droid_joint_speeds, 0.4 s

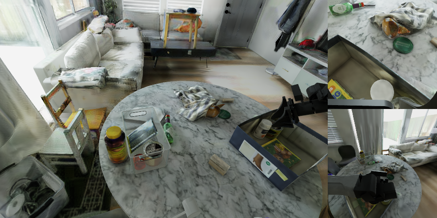R joints -52 134 127 -69 -50 -72, 387 -325 117, 71 35 -62, 45 -89 2, 60. Camera 295 453 604, 59 -51 -63, -61 -79 6

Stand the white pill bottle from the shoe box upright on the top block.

[0.04, -0.01, -0.22, 0.30, -0.08, 0.08, 0.18]
